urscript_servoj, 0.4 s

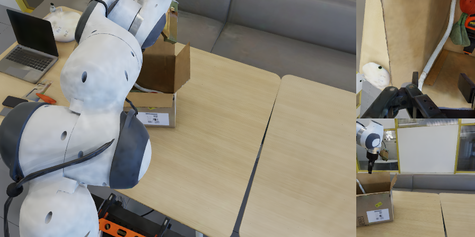R joints -13 20 31 -97 18 134 -114, 693 240 401, 24 45 -86, -83 -36 -42, 55. Camera 85 -210 1043, 48 23 -85, 42 -91 0
servoj([-0.2334, 0.3442, 0.5328, -1.6888, 0.3159, 2.3319, -1.9901])
rq_move(88)

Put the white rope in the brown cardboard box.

servoj([-0.1906, 0.3424, 0.4919, -1.6606, 0.1965, 2.3525, -1.9574])
rq_move(89)
